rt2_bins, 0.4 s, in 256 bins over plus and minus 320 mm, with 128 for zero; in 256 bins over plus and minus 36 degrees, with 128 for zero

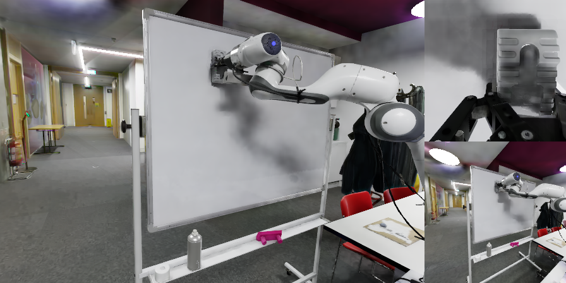R 736 341 848, 100 -4 -4, 4 100 1, 56. Camera -128 861 652, 86 -50 -14, -50 -87 4

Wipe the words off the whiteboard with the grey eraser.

0 96 109 139 136 128 125 206
